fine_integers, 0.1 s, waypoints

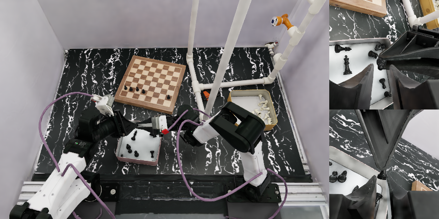R 231 129 130, -9 100 1, 85 7 52, 15. L 227 160 144, 68 -60 -42, -30 -75 59, 24. Camera -188 22 969, 51 1 -86, 1 -100 -1
23128,12930,12974,-8106,-16005,-15429,1457,22687,15968,14426,21773,-224,10505,2385

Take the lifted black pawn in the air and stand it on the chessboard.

23133,12852,13029,-8106,-16070,-15374,0,22604,16126,14249,21801,-153,10486,2420
